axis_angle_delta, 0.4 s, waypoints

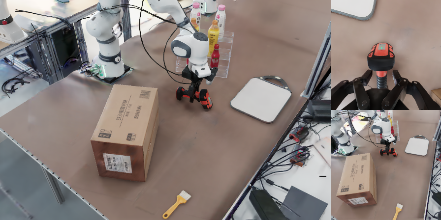R 531 71 45, 0 -1 -100, 24 -97 1, 63. Camera 1160 -1024 1127, -44 58 -68, 80 60 0

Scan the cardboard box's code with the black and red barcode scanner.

position: 0.2 0.1 0.0; rotation: 0.98 0.12 -0.17 0.9
